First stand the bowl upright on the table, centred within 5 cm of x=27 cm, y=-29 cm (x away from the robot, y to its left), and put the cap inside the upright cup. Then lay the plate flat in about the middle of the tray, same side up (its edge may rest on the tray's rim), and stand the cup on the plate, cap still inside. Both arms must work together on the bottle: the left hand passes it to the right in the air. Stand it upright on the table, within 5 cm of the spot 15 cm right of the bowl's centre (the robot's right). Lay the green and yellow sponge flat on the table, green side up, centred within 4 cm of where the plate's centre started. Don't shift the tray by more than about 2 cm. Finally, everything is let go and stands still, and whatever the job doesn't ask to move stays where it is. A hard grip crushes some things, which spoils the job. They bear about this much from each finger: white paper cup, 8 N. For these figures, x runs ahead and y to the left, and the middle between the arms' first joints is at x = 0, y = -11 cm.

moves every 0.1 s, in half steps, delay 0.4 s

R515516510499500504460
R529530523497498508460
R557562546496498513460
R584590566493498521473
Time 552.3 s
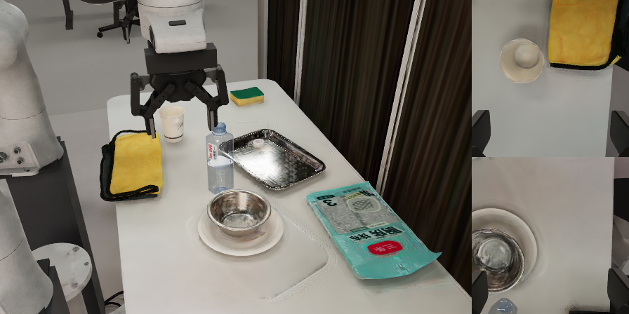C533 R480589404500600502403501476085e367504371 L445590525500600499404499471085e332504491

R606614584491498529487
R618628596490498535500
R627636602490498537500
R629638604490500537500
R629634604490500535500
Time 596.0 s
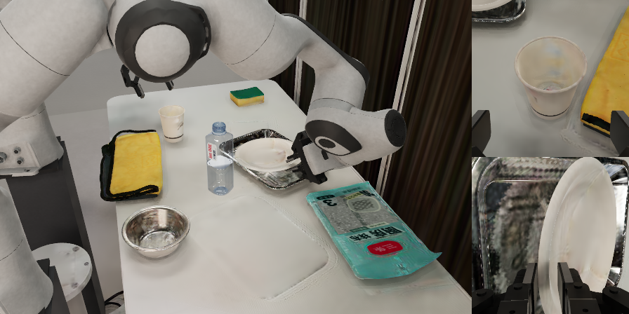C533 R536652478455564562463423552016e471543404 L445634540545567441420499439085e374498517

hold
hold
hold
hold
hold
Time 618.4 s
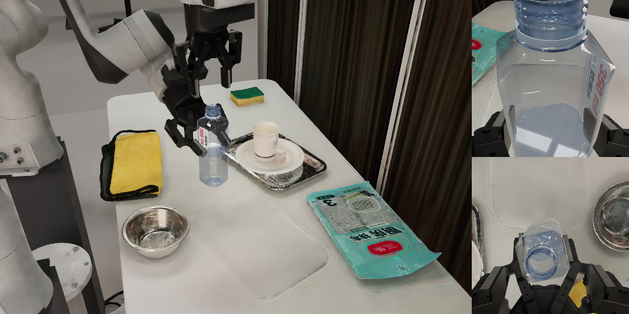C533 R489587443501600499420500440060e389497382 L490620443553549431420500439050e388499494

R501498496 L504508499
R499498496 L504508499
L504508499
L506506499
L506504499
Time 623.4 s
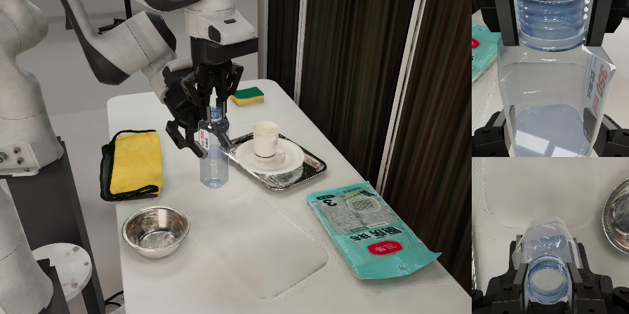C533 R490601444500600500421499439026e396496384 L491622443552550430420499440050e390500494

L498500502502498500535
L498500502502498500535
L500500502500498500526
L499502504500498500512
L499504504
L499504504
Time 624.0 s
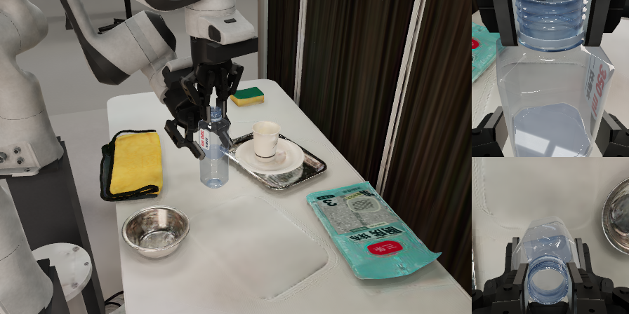C533 R490601444500600499420499439026e396496384 L491621442552550430420500440073e389500494

L501504504
L501502504
hold
hold
hold
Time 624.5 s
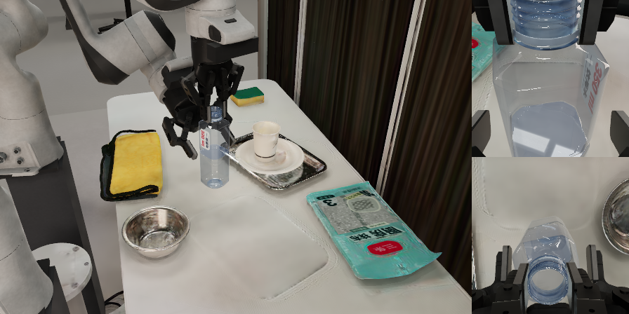C533 R490601444500600499420499440026e396496385 L490622443552550431420500440085e389500494

R511500482 L491500519
R524500461 L480500537
R533500424 L475502569501494504500
R534502392 L473502591501492508500
R508504365 L487504619503482519500
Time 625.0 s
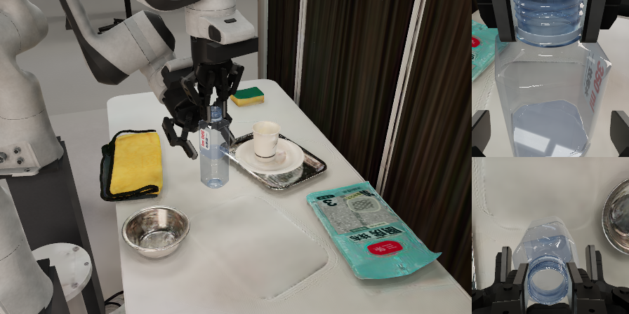C533 R491601444500600499420499440026e396496384 L490622444552550431421500439085e388499495

R478506350 L503506642505476529500
R448508346 L517510657506468535500
R430508347 L526512662508464538500
R423512350503496496490 L532516663508460540500
R423516352503496496490 L539518662507458542500
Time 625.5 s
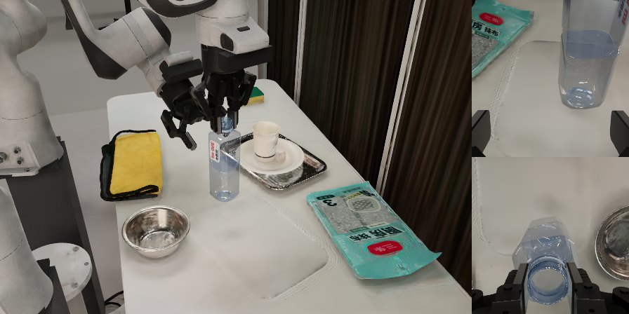C533 R495601424499600499419498441026e391497381 L489625465556557440429495430085e386499498

R424524354505494497490 L544518663509458542500
R426530358504494499490 L548524664509456544500
R438542385504494499490 L550532666511456544500
R450552411504494499490 L552540668511454546500
R467562452505494497490 L553544671513454547500
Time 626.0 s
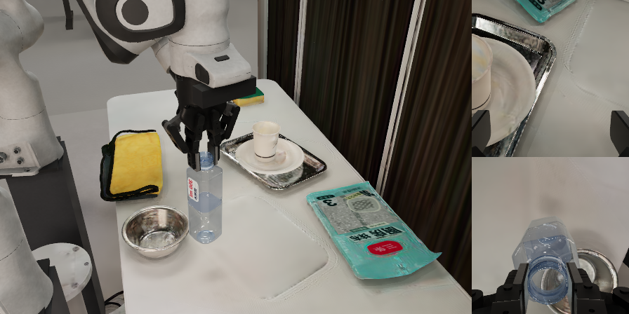C533 R484604396499600498419498442026e376500376 L492626496554573458454484413085e386499502

R485570479503494496490 L555544673513454547500
R495562495503494496490 L557544675513454545500
R500550500502494498490 L559544676513454545500
R504542499 L557544675513456545500
R507536497 L556544677513456547500
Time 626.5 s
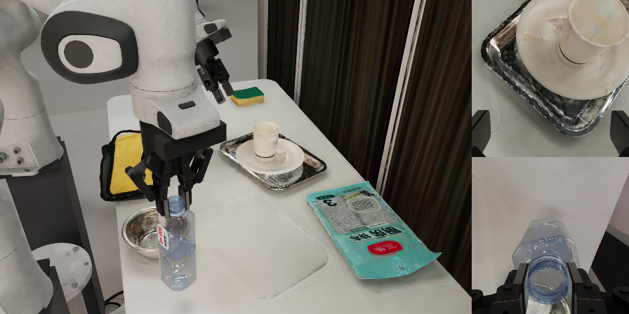C533 R477611382499600499419499442026e367503375 L497629525543587475483480403085e392501505

R507530497 L556542679513458547500
R507524497 L558544682515458547500
R507520497 L557542675515462545500
R507516497 L554544667517464543500
R507516497 L545540633515474535500
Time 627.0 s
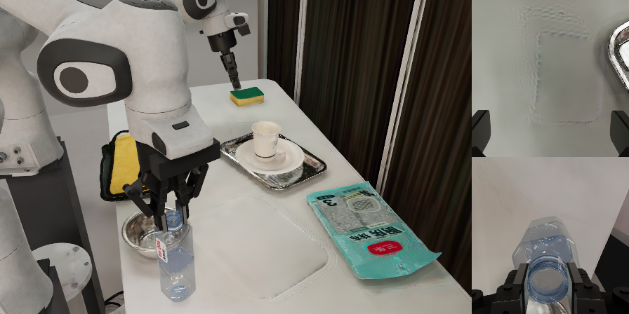C533 R476617383500600499419500441026e368503375 L502633556524596489517484403085e407508509

R507514497 L538534603514480529500
R505514497 L528526563513490520500
R502512498 L519516535510494516500
R502506500502498500534 L513510518508498511500
R500502502500500500534 L508506511508500511500
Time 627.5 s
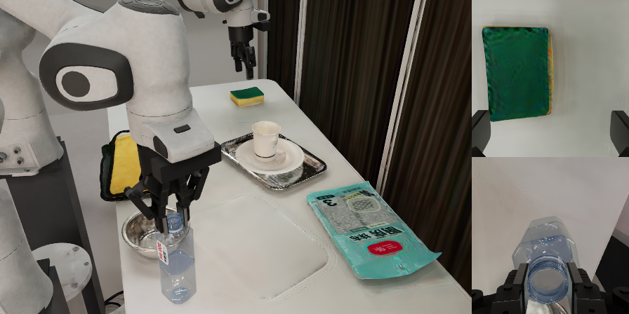C533 R477618383501600499420500440026e370502375 L509638583506600496540494409085e424522513

R499500504500500500534 L504504513509500509500
R497502504500500500524 L504506513509500509500
R497502504500500500513 L504506511507500509500
R497502504 L505508507505500507500
L503506505
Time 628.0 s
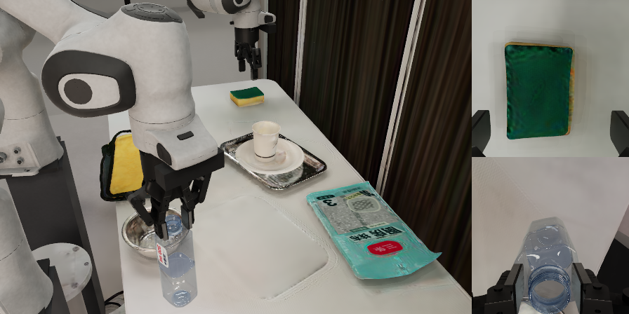C533 R477619382500600500420500440047e372501375 L510639585504600497541496409085e428526515

L501504504
hold
L498496500
L498494498
L499496496
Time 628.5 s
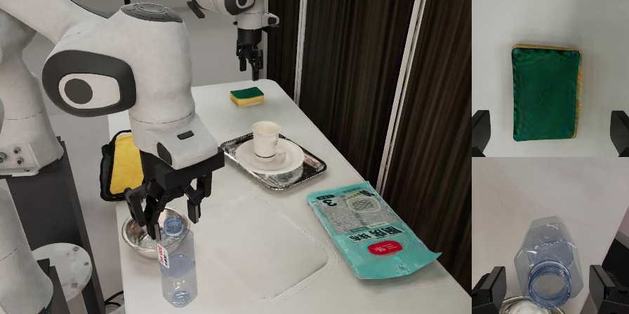C533 R477619382500600500421500439060e372501375 L511640587500600500542500409085e429528515

L499496496
L499496496
L499496496
L499496496
L497496495
L497496495
L496498497
L496498497
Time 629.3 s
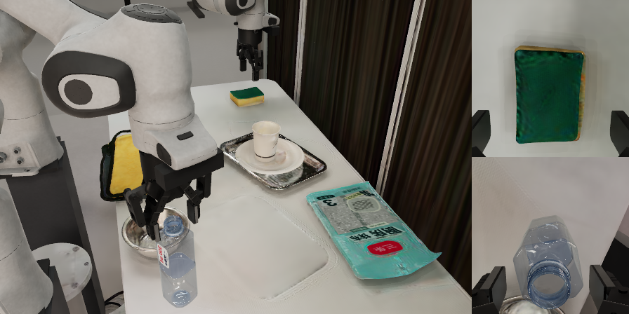C533 R477620383500600500420500440060e372501375 L511640587499600500542501409085e429529515

L496500497
L496500497
L496502497
L496502497
L496502497
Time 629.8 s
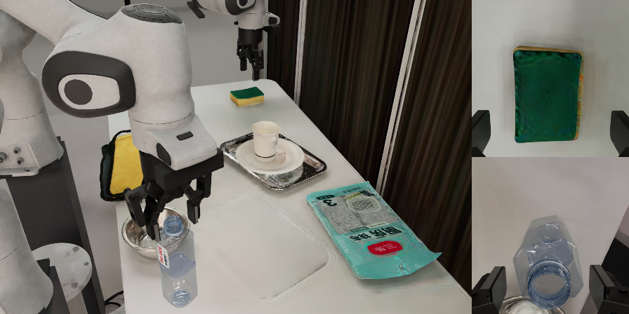C533 R477620383500600500420500440060e372501375 L511639587500600500541500409085e429528515

hold
hold
hold
hold
hold
hold
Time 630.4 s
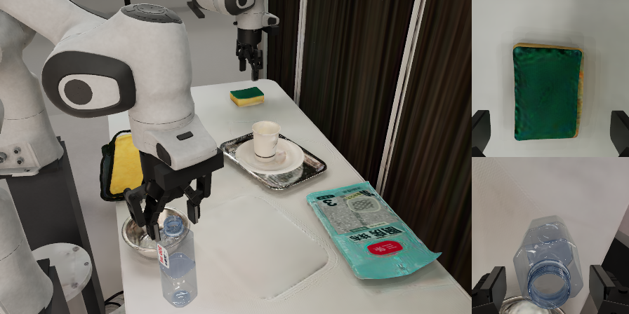C533 R477620383500600500420500440060e371501375 L511640586499600500542500409085e429528515

R500478500 L501524504500502498500
R500458500 L501546508500506498500
R501424496 L503564509500508500500
R499394492 L505578509500508500500
R503374482 L508582511498506498500
R504368474 L510580512
R500392474 L511574510
R498418473 L513570508
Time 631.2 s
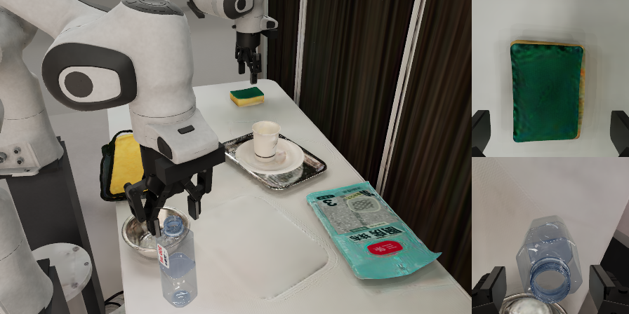C533 R478614382500600500420499440060e369503374 L510644586499600500540501408085e430529515

R495452479 L511556506497502495500
R492476485 L512546504495500495500
R492490489499496504500 L512532502495500493500
R491494491499494504500 L515522505495500493500
R491494491499496504500 L515516505495500493500
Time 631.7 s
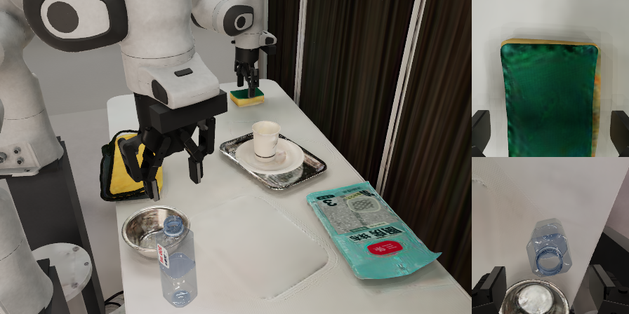C533 R479596379502600500419501441060e361506373 L508655586497600502538503408085e433534516

R491494492501496504500 L515516505495500493500
R493492493 L515516505495500493460
R497492495 L515516505495500493460
R500494498 L511516506495500495460
L509512506496500497460
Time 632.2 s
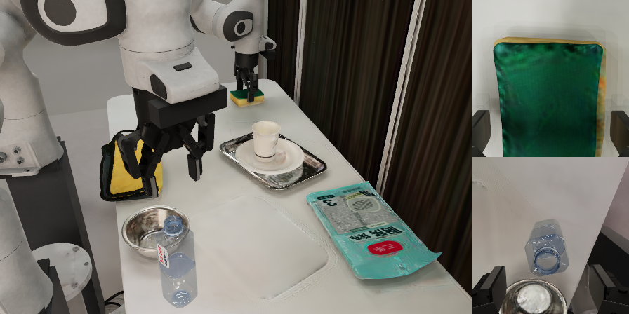C533 R479595378501600499420500441060e361507373 L508658586497600502538503408085e433535517

R499500506 L509510506498500498460
R499502506 L510510504500500500460
R499502506 L508512503500500500460
R499502506 L508512503
R499502506 L508512503
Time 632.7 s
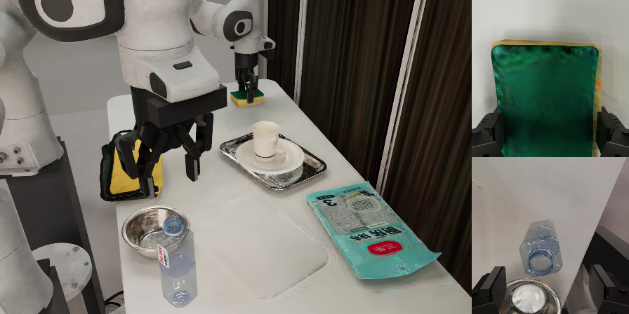C533 R479594377500600499420500440060e361507374 L509658586500600500538500408060e433535517

R499502506 L508510503
R499502506 L508510503
R499502504 L508510503
L506510501
L506510501
L506510501
L506510501
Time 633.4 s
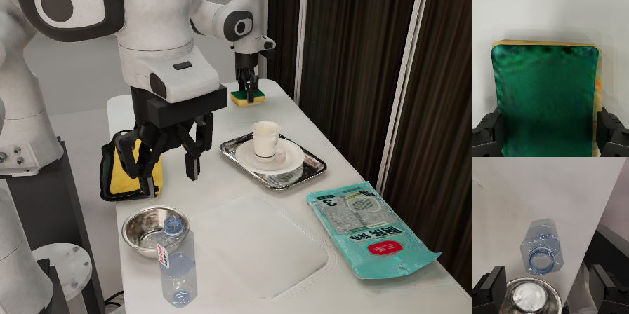C533 R478594378500600500420500440060e361507374 L509658587500600500538500408060e433535517

L506510501
L506510501
L506510501
L504510501
L504510501
L504486499
L502462498
L491438468
L474416437
L449418388
L421428347
L402442320
L391454312
L386460315
